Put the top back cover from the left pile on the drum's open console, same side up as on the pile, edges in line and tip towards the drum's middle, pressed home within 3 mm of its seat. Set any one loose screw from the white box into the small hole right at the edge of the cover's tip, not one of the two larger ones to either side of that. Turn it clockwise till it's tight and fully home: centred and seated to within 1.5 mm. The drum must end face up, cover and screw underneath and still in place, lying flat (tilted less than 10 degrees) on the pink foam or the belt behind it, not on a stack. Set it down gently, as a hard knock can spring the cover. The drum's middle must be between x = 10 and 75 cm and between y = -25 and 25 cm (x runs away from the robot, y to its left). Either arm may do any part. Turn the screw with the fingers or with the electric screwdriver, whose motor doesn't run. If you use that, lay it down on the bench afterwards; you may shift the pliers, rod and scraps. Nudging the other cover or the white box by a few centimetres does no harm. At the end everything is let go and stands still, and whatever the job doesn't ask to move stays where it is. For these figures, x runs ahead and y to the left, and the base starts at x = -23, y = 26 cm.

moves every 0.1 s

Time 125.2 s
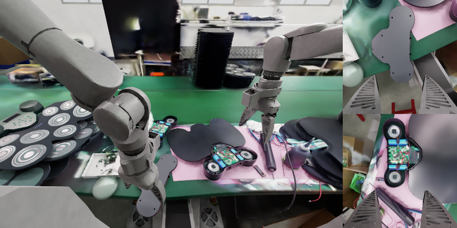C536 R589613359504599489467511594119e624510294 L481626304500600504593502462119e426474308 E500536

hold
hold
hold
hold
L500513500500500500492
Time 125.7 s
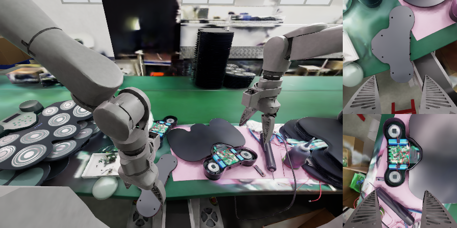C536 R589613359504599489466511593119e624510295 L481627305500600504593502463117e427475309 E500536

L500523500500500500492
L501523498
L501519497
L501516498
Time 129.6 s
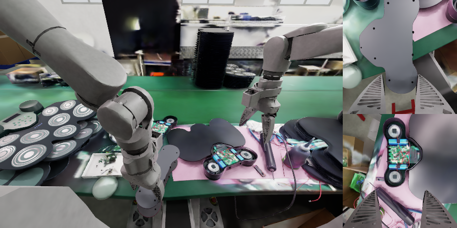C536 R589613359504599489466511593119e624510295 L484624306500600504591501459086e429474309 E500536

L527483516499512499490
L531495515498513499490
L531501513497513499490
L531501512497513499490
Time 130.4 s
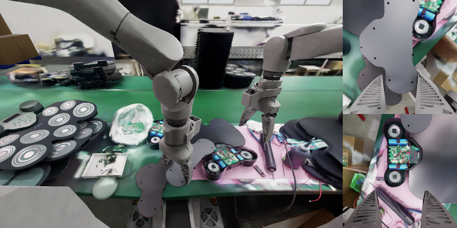C536 R589613359504599489466511593119e624510295 L509621320504600500571497430086e447477315 E500536

L531502511496513499490
L531502511497513500490
L532502511497513500490
L532501510497513499490
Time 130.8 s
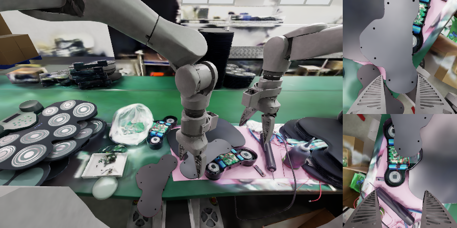C536 R589613359504599489466511593119e624510295 L521621327504600496557494418086e458484318 E500536

L532501510497514499490
L533501511497514499490
L532502509497513500490
L527505506497510500490
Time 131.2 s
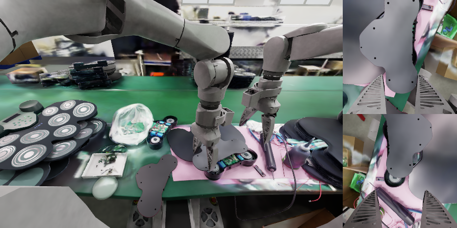C536 R589613359504599489466511593119e624510295 L534621334505600494542492409086e469492320 E500536

L523507502497508500490
L519507500497506500490
L515505498498505500490
L511506497e520499491
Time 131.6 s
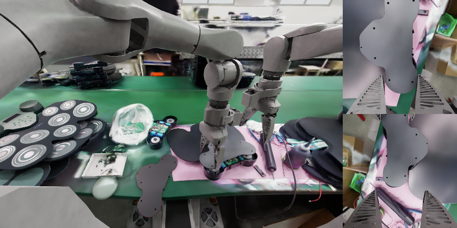C536 R589613359504599489466511593119e624510295 L540623335504600491535490407086e477498319 E500536

L509506496e520495489
L511502502
L509502501
L507504499
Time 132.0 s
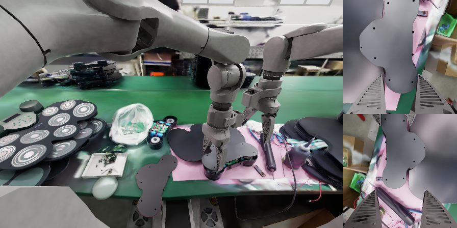C536 R589613359504599489466511593119e624510295 L543625336504600492534491406086e482497317 E500536

L506504498e512498492
L505504498e513497491
L508501500
L506501499
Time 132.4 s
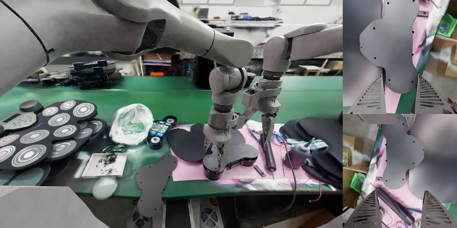C536 R589613359504599489466511593119e624510295 L544626336504600491534491406086e486497315 E500536

L503501499
L502500498
L502500498
L502500498
L502500497
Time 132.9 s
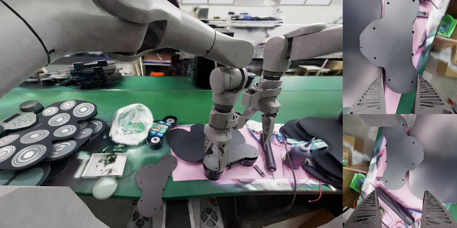C536 R589613359504599489466511593119e624510295 L545627336504600491534490406086e486498315 E500536

L501500498
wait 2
L500502498
L500504497499499500490
L500505497
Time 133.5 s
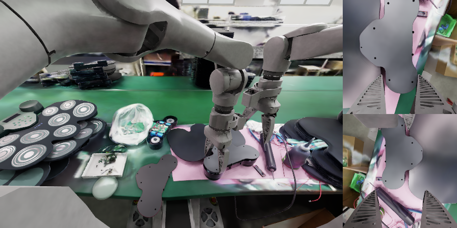C536 R589613359504599489466511593119e624510295 L545627335504599490534489407086e486498315 E500536

L500504500
L500504500
L500505500
L500504499e503498497
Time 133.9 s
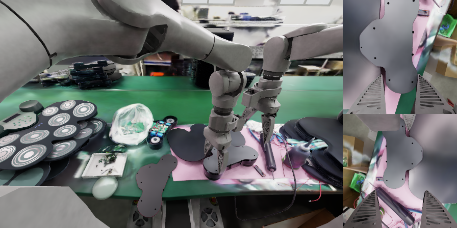C536 R589613359504599489466511593119e624510295 L545629335504599490535490407086e486499315 E500536

L501502499e503497497
L501499499
hold
hold
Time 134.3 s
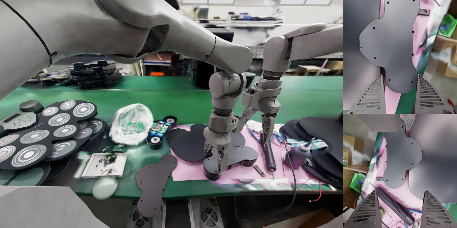C536 R589613359504599489466511593119e624510295 L545630335504599491535490407086e487498314 E500536

R500500500500500500465 L500499499500500499518
R500500500500500500465 L501498499500500499518
R500500500500500500482 L500483500500500500514
Re496483501 L498469502
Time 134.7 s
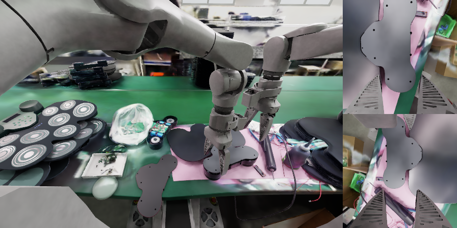C536 R590613358504599488467512593081e624510295 L545626335505599490534489407101e486496314 E500536

Re495479502 L497470501
R499493506 L482482503501497501494
L468491502500493501494
R501501498 L467494507501493501500
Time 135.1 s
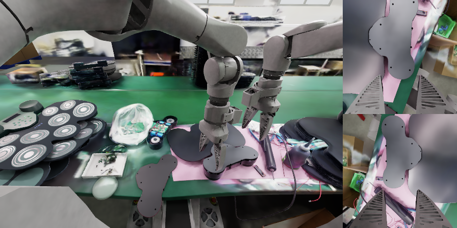C536 R589612359504599490466511593082e622505295 L538619334504599490540489409095e480489315 E500536

R498504497500495500491e493481502 L468496508502493500491
R494505495499490501491e492478503 L465499506502493500491
R492500500501487501494 L461500506502492500500
R495500500500492501500 L476499505501495500500
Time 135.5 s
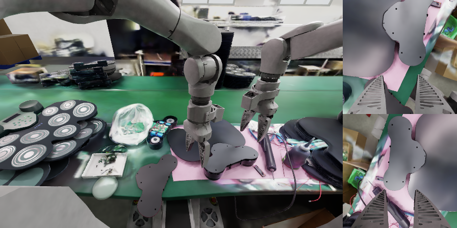C536 R587614358504599490455511588073e621501296 L525619336504600492548491413085e468484316 E500536

R497503497500492501490 L476499505501495500492
R496505496499489501489e493487503 L469500504501493501492
R493507494499487501494e492486505 L461500504501492501495
R495501499500492500500 L476499504501495500500
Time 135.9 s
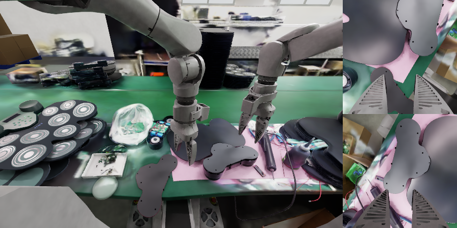C536 R585616356504599489442511581061e619499297 L513620337504600493555492417076e459480317 E500536

R497502498500492501490 L476499503501495500491
R496505496500489501490 L469500503501493500491
R495506495499487501494e495494503 L462500504501492500500
R496505495499492501500e495493503 L477499503501495500500
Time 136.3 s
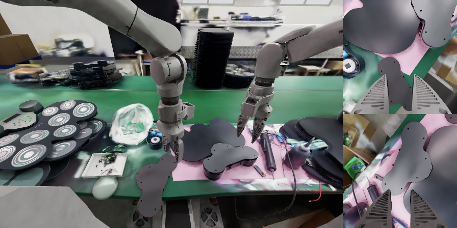C536 R583617356504599490431510572051e618498298 L502620338504600494562493422066e450478316 E500536

R498504496499492501490 L476499503501495500492
R497504496500490501490 L468501503501493501492e468501498
R494506495499488501494 L462501504501492501500e462502497
R495504495499492501500 L477501500500494500500
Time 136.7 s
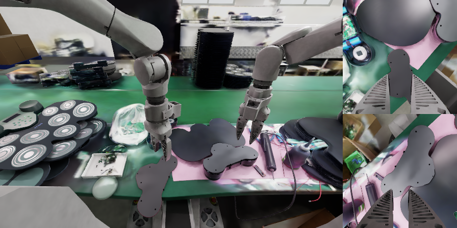C536 R582619354505599490422510561040e617498299 L491620339503600496568494427058e440478315 E500536

R495504496499492501489 L475501500501495500492
R494505496499489501489 L468500503501493500492
R493506494499487502495 L462500504501492501495
R496504495499492501500 L476499504501495500500
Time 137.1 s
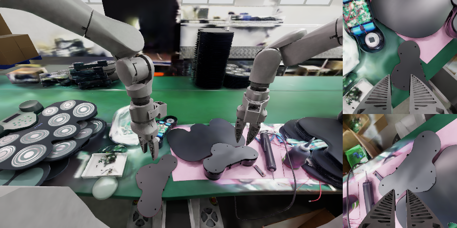C536 R580620353505599490413509549028e616499301 L479621340503600496574495433049e430478313 E500536

R495503495499492501493 L476500503502495500491e474504493
R493504496500489501493 L468501503501494500491
R492505494499488502495 L461501502501492501500
R494503494499492502500 L476500500501495501500
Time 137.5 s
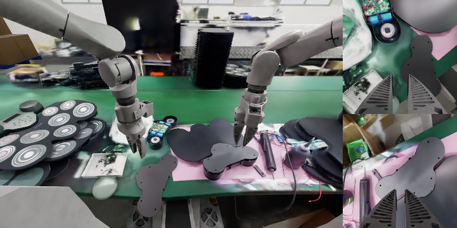C536 R578622352505599491407508536021e616500302 L467621341502600498580497440039e421479309 E500536

R496503494499492501500 L477499502501495500492
R494504494499489501500 L469501503501494500492
R491505492498487502500 L462501502501492501495
R494504493498492501500 L477500500500495500500e478508489
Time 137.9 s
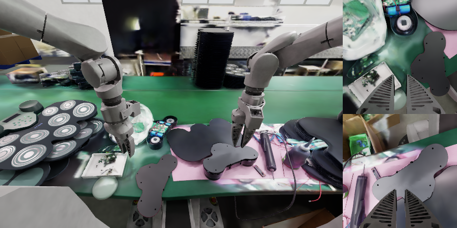C536 R576623351505599491403507523021e615500303 L456621342502600499585498447031e413480305 E500536

R495503494499493501492 L476499502501496500491e477510488
R494503494499489501492 L467502501501494501491
R492504491498487502495 L461502501501492501500
R495504493498492501500 L476500502501495500500
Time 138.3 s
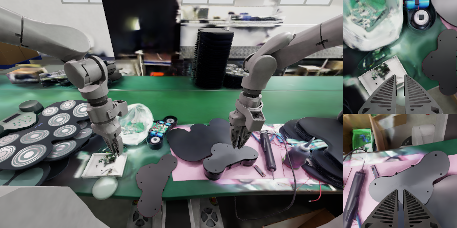C536 R574624350505599491401506509013e614501304 L445622343501600500589499454021e405483300 E500536

R495504493499492501500 L475501502501494500492
R493504493499489501500 L468503502500493501492
R491504490498487502500 L465503502501492501500
R491505490498486502494 L469507501501490502500e484511488
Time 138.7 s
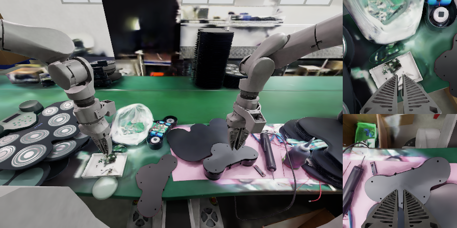C536 R572625350505600492400504493011e613503306 L433623344500600501593501463012e399486296 E500536

R492505489498487501494 L474511500501488503500
R493504488497488501500 L479513499501488502500
R495503491497493501500 L488508500501493501500
R497503492498494501496 L491506500501494501500
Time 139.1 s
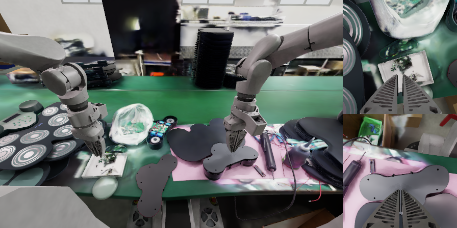C536 R570626348505600492402503478002e612504307 L426627344496600502597504475012e396489294 E500536

R497502494499494501500e500506501 L491508500500494501500
R496502492498494501500 L491508500500494501500
R499503491498495500500 L493507499500495502500
R498503492498496500500 L494506499501496501500
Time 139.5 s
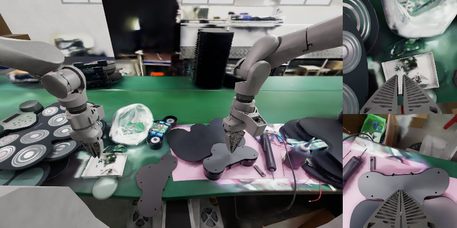C536 R569627348505600492404502471000e612506308 L423629345495600502598506482012e396490294 E500536

R497502493498497501500 L495506499501496501500e495506497
R498502493498497500500 L496505498500497501500
R499501494498497500500 L498505498500497500500
R499501494499497500500 L496504499500497500500
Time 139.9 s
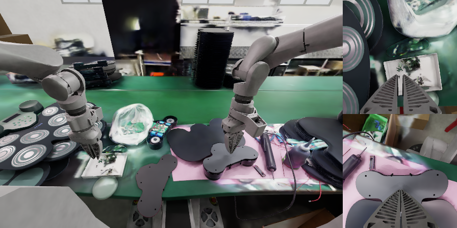C536 R568627347505600492406502467000e611507309 L421631345494600502599507486012e395491293 E500536

R500501495 L496504499
R499501495 L498503499
R499500496 L499502498
R500500496
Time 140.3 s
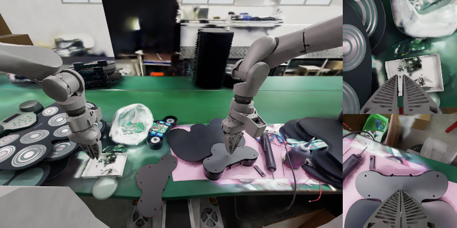C536 R568628347505600492406502466000e611507309 L420631344494600502599507487012e395492293 E500536

R500500496
R500500498
hold
hold
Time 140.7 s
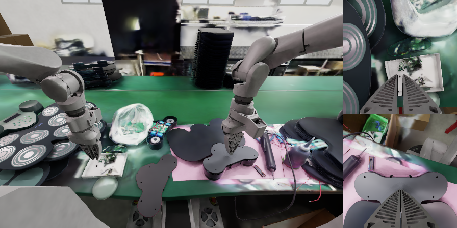C536 R567628346505599491406502466000e611507309 L420632344494600502599506487012e393493292 E500536

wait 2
R501506499 L499511498508499500500
R501511498 L497521495515499499500
R502512498 L505522496511499497500
R501510497 L508518503505498497500
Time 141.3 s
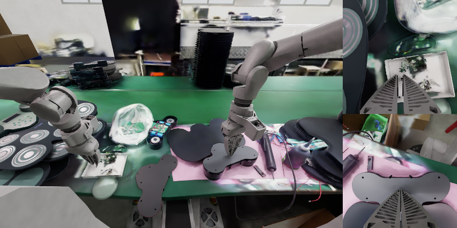C536 R567630346505600491406501466000e611508309 L419639343493599515599508489012e386501282 E500536

R501509498 L503512503
R501508498 L502506499
R501506498
R501503499 L501501501
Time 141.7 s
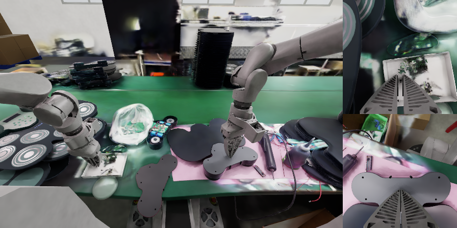C536 R568632345505600491406501466000e611509309 L419642343494599515599508490012e386502283 E500536

R502493511500498500500 L501501501
R503484524 L501501501
R502484524 L501501501
R504494526501494501500
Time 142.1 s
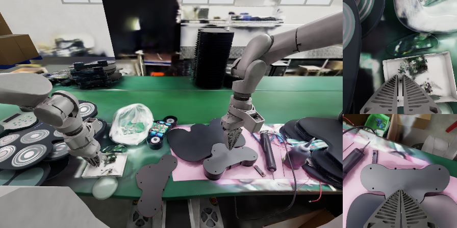C536 R568627354504600492407501463000e608509312 L419642343494599515599508489012e386502283 E500536

R505500532503489501500
R505504525501491501500
R504505525501491501500
R505505530502489501500e486508510
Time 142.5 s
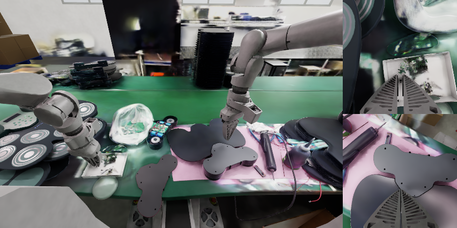C536 R570627368503600497413501450000e604514315 L419642343494599515599508489012e386502283 E500536

R504506524501491501500e487500508
R502503528502491501500
R503501533503490501500
R501503528502491502500
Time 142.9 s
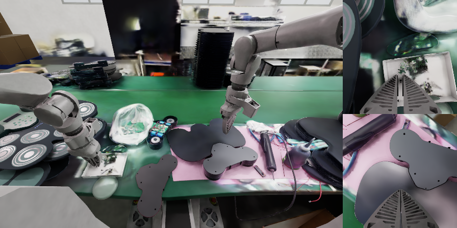C536 R572628380502600500421502439000e599514318 L419642343494599515599508489012e386502283 E500536

R499503516501495502500e491493504
R501503513501496501500e492491503
R498497520503495501500
R500498519503495500500
